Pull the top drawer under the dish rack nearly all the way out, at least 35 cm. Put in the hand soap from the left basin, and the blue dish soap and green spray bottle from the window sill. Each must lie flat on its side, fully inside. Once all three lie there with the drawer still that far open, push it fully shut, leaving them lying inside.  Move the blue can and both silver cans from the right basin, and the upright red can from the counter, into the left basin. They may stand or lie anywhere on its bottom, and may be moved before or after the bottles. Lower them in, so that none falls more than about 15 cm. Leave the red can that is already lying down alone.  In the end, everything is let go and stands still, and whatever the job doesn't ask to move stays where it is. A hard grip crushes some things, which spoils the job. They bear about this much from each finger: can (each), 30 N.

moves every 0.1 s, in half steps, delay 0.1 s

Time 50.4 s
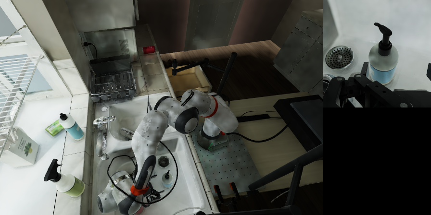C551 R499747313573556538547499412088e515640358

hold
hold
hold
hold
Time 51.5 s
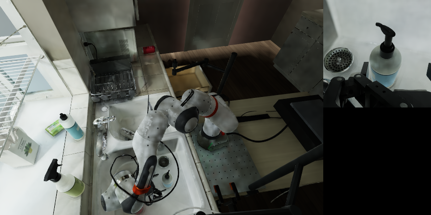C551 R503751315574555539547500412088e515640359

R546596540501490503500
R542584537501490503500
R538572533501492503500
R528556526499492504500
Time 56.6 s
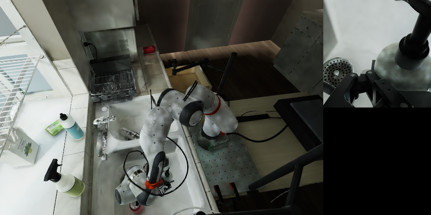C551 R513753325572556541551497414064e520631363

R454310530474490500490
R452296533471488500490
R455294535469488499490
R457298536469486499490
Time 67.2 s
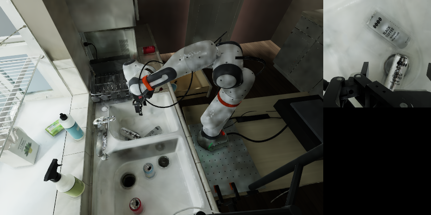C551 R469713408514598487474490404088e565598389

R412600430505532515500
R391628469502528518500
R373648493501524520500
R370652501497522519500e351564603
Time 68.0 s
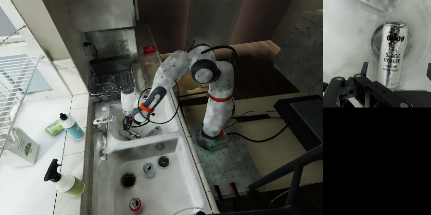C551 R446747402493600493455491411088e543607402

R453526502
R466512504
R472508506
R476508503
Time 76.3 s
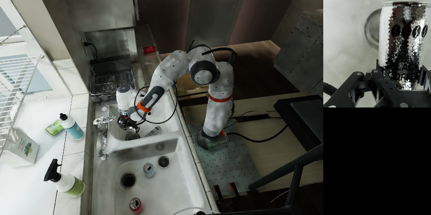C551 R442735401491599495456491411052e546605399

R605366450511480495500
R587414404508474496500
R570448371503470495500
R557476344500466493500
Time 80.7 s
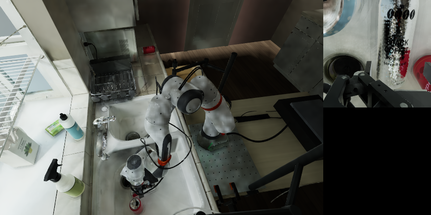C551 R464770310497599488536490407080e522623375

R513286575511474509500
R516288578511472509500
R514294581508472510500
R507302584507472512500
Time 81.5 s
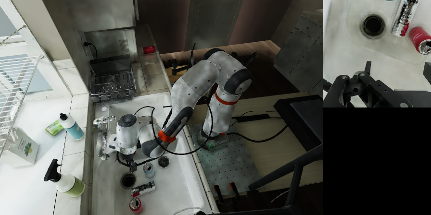C551 R453709331485597481559493419080e563599381

R423360605459464519508
R412364598455462521508
R397378590451462527505
R385392587447462532500
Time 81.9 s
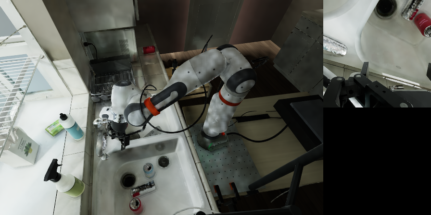C551 R441691348480591463569487429088e567598383

R367416585444462542500
R352434587440462547500
R338446590438464555500
R329450593437466559500
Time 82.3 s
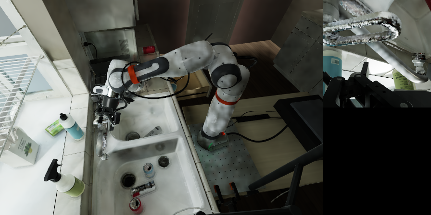C551 R424679364471574439581485443088e557600391

R335450587440468559500
R342448580444470556500
R373452558455476547500
R400454539463482538500e403588563
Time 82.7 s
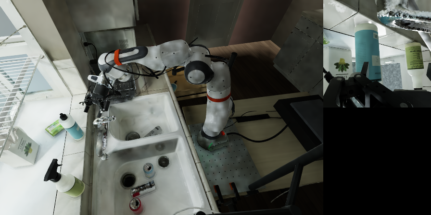C551 R401675381465545418590493458088e537611406

R435456515474486528500e439558534
R462458499484490521500
R478460490489492517500
R489462488493494514500
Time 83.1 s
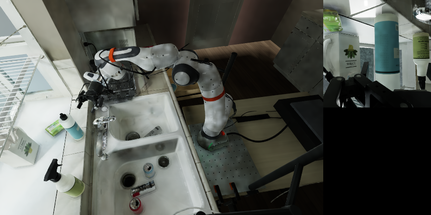C551 R394674385465536413592496461088e528619411

R493466488491496513500
R496470492492496512500
R498478496493496510500
R498488499496498507500
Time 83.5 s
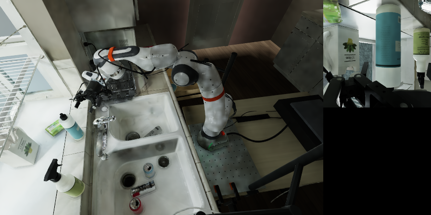C551 R393671383465533412593499463088e528620411

R498494499
R500500500
hold
hold
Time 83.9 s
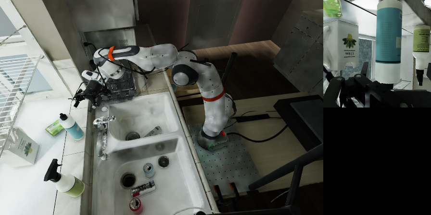C551 R393670383465531411593500463088e528620411

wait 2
R494502484
R487506465
R475512433
R464520409
R453528400
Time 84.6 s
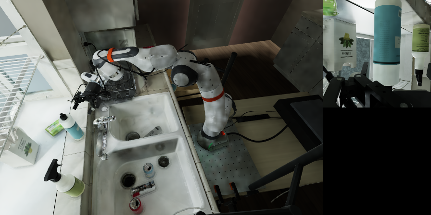C551 R392670378466530411594500465088e527620410

R451530400
R454530417
R459526432
R466520454
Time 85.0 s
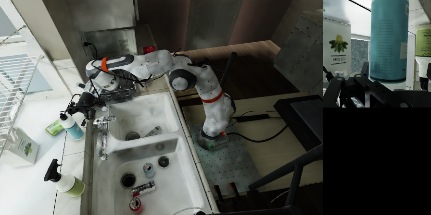C551 R387675361467530410594500466088e523623406

R469514467501506498500
R476508482501506498500
R481504492501506498500
R485502497501506498500
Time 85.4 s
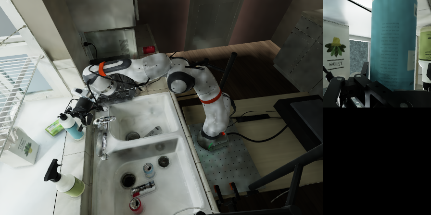C551 R384677357467530410594501466088e521625404

R487500498501506498500
R487500498501506498460
R487502498502506497460
R489502498502504497460
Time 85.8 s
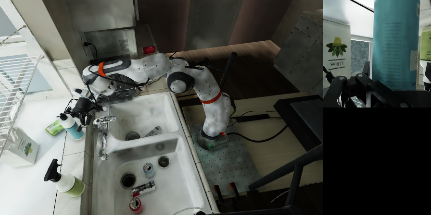C551 R384677357466530411594501465079e520625404

R495502497501504498460
R499490497501500498460
R502478497501500498460
R502456497501500498460
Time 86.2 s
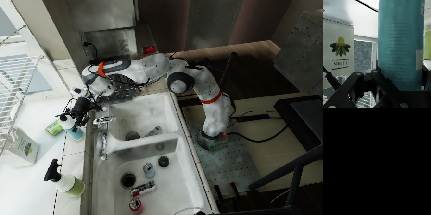C551 R382676357465530411593500463053e520625404

R502432497501500498460
R503420499502498501460
R507418500
R513434502
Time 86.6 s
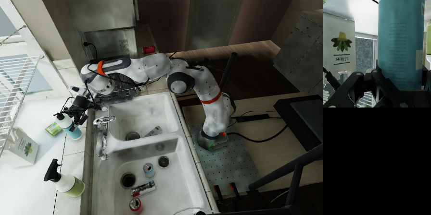C551 R381670357464530412592499462053e520625404

R518452502
R519466500
R519474500
R519476500
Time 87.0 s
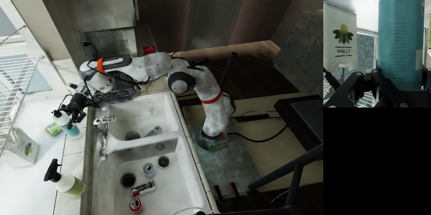C551 R380667357464530412592500462053e521624403

R518476502
R515480503
R511488505
R506498506
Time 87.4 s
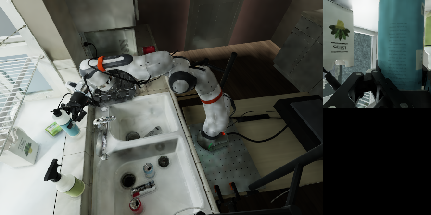C551 R382664356465531411593500464053e522623403

R504506505
R502510501
R501508498
R501506498
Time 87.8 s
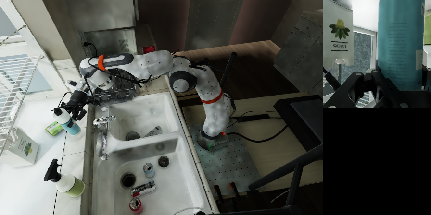C551 R383664357466531411593500464053e522622403

hold
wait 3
R507492507501504498490
R517484518502508497490
R545462544506516492490
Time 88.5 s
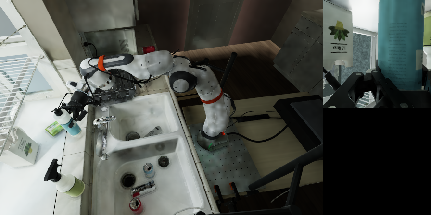C551 R383664358466531412593500464053e525621403

R569442570506524487490
R596430597510536481490
R618426616514546476490
R629450631516554468490
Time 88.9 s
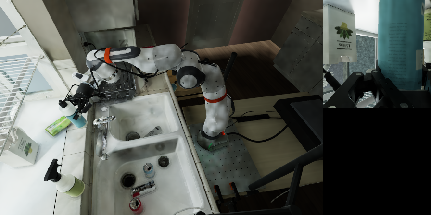C551 R392656370458538417588494453053e536612402

R637478641520560463490
R640508647522564459490
R635526651523566458490
R632534652523566458490
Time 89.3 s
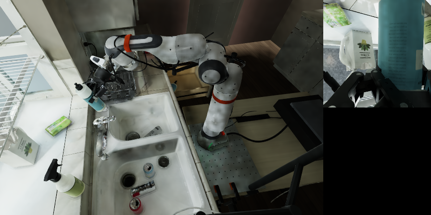C551 R411653393446555436569485429053e557601396

R628532654523566458490
R624528654523568458490
R620522656524568460490
R615520657524566460490
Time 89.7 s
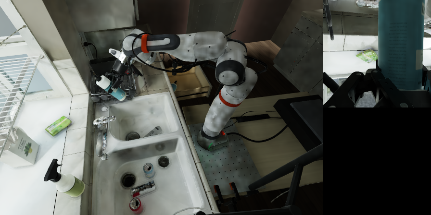C551 R428659414445572458542481411053e571597391

R609518658523566462490
R595520665517564463490
R582522669514562464490
R566528675509560465490
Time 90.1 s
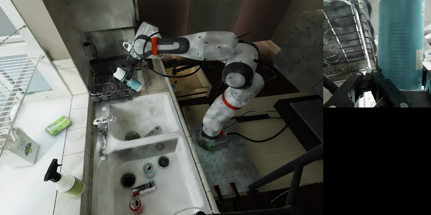C551 R446664439453587483507485401053e577597387

R555530678504558464490
R543532682500556464490
R531532688499556466490
R525532694496554466490
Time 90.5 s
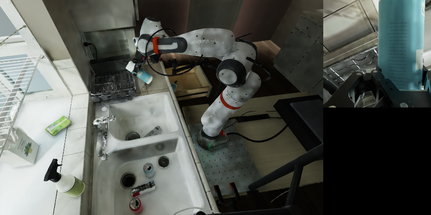C551 R460671464469595497475489404053e574597391

R524534696496554466490
R531538688495554468490
R541542681494554470490
R564550657489552476490
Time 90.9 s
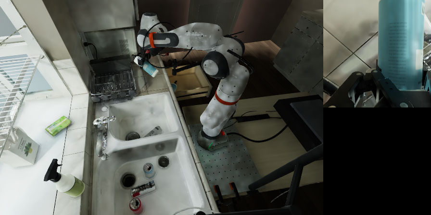C551 R470679490486599501447493416053e565600404

R583558639488552482490
R605566620486550488490
R619568607484550492490
R625570597482550495490
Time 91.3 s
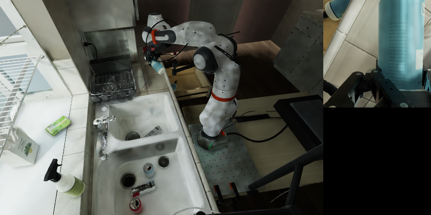C551 R487689510495600496425494434053e560604416

R624572589481550497490
R609568579481548500490e486532561
R596564573483544501490e485534562
R560548558487532501490
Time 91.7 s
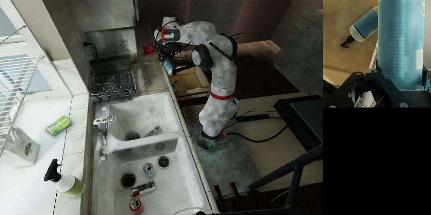C551 R511701522496599488411491456053e561606423

R530532546491522499490
R496512531496512499490
R478500522497506501490
R471494515
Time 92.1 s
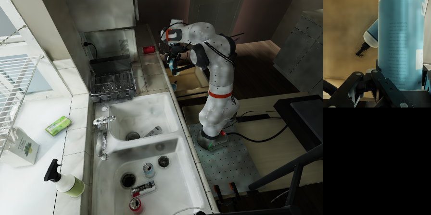C551 R521707528495599484406490467053e561609428

R472492513
R475494512
R475494512
R478498512
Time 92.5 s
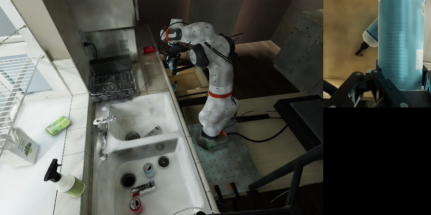C551 R520706528495598483406489468053e560610428

R485500509
R491502506
hold
hold
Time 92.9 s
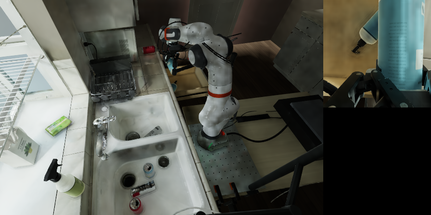C551 R517706529494598483406489468053e559611430

hold
R502498497
R502498497
R514508497501504503490
R526516498501506503490
R559544498498514506490
R587570500497518508490
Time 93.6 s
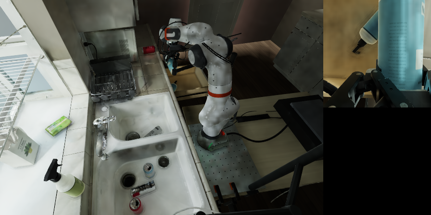C551 R518707530493598483405488470053e559611431

R616598502497524512490
R630616502498526513490
R623628499498522513490
R607634494501518510490
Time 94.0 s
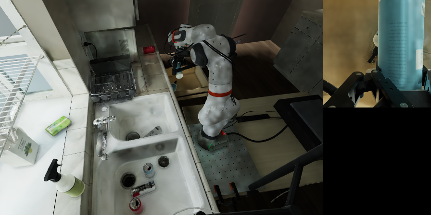C551 R534720531486597480403483484053e563612433

R573636488503510507490
R546638485504504505490
R524638482
R517636482
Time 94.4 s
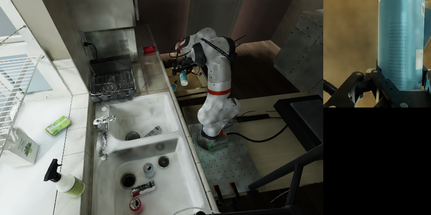C551 R546742529481596479403479493053e564617440

R514624483504496501490
R517612485506496499490
R518590488507496500490
R517570489506496502490
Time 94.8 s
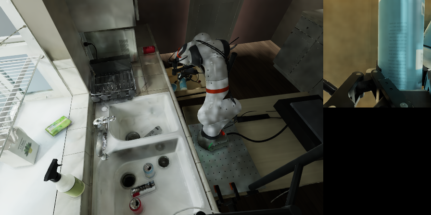C551 R547760527481596479402479493053e562623446

R513546492506496502490
R512530493506496502490
R511516495506496502490
R511514495506494502490
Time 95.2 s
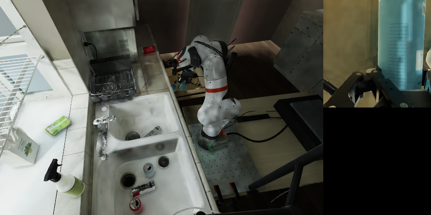C551 R548765527481596479402479494053e561625448

R511512495506494502490
R511512495506496499490
R511512495506496499490
R511512495506496499490
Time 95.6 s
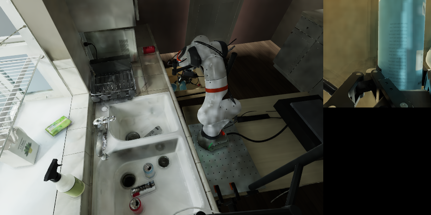C551 R548765527480596480403479493052e562625449

R511512495506496499490
R512510493
R510506492
R507502493
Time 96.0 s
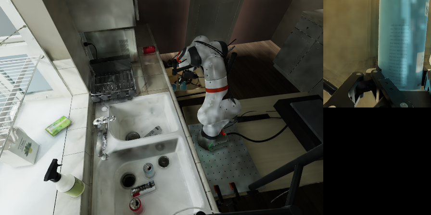C551 R549767527481596482403479491052e562625449

R503498495
R501498496
R501498496
R501496496
R501496496499500502517
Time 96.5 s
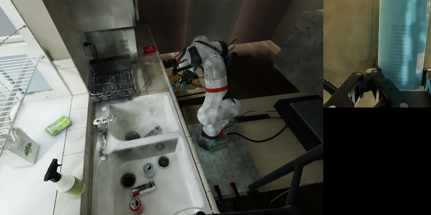C551 R549767527481597482403479491052e562625449

R501496496499500502517
R501486498499500502517
R501476503500500500510
R499448509
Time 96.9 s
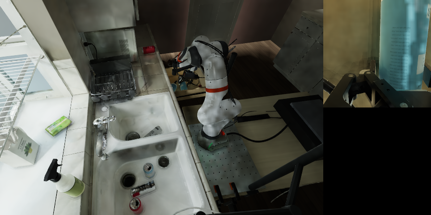C551 R550766526481597482403479491069e562624448

R501424513498502499500
R493386514493504496500
R486360517491508492500
R464338522490514486500
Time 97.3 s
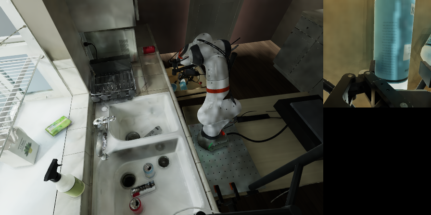C551 R549756528479596483403477491069e564620444

R446328524489518483500
R424336514490520479500
R410346505489522476500
R392368489490524475500
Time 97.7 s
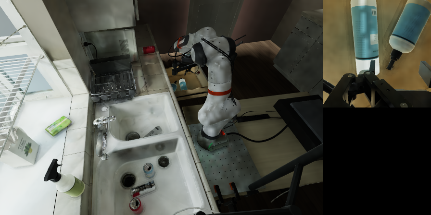C551 R540731531481596482402481499069e564613436

R380384478493526471500
R369396469495528471519
R364402463497528469519
R364408451498528470516
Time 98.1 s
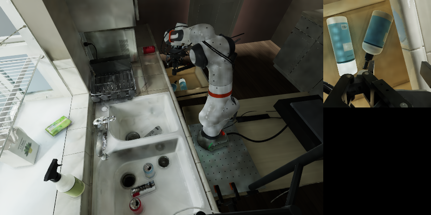C551 R520712527487597481401489511077e560610429

R367412444499528468506
R380424421501528469500
R392432402505528470500
R405444380507526471500
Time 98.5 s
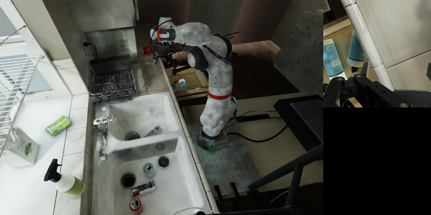C551 R499699516495598482403500523088e556608423

R411448362509526472500
R420456349510524473500
R428460345510524473500
R450476340508526477500
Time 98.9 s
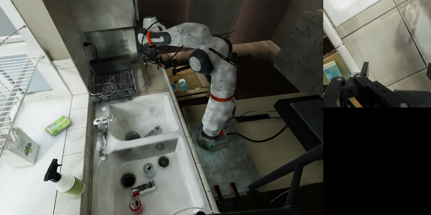C551 R482691495504599485406508532088e556604414

R467488339508526481500
R500514340504528486500
R526532337502530489500
R544548335501530496500
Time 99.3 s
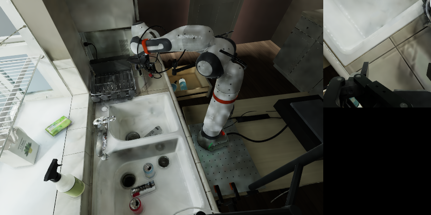C551 R474690470509599485410515542088e560601404

R552558333502530501500
R553562329499530504500
R552562323497532508500
R543574332499532509500
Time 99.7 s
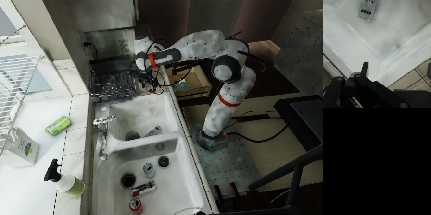C551 R480699445509598483416516552088e572597394

R536584347499530509500e587498459
R523610371499530509500e550500483
R511630390498528511500
R498648408498528511500
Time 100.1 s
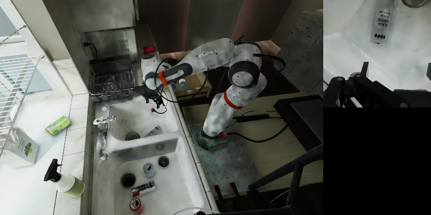C551 R486716420502598482423513562088e581597388

R490658421497526508500
R483652431497524505500
R476646439498522503500
R473614454499518502500
